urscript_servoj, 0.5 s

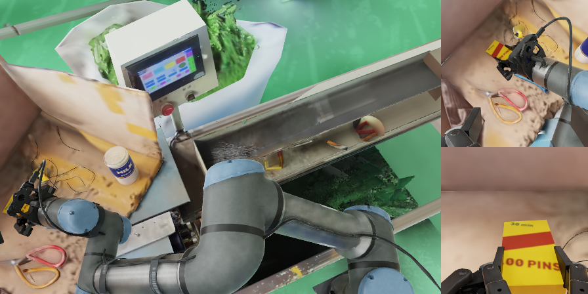R joints -26 -145 -72 2 78 6, 579 425 162, 54 63 -56, 77 -64 2, 52. L joints -46 -54 -110 -85 70 40, 377 382 473, 48 -3 -88, -2 -100 2, 88. Camera 87 31 1062, 44 -19 -88, -39 -92 0
servoj([-0.4548, -2.5314, -1.2515, 0.0356, 1.3643, 0.1098]) # right
rq_move(104) # right
servoj([-0.8055, -0.9451, -1.9231, -1.4884, 1.2166, 0.7054]) # left
rq_move(0) # left

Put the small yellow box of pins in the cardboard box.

servoj([-0.4548, -2.5324, -1.2515, 0.0363, 1.3643, 0.1095]) # right
rq_move(1) # right
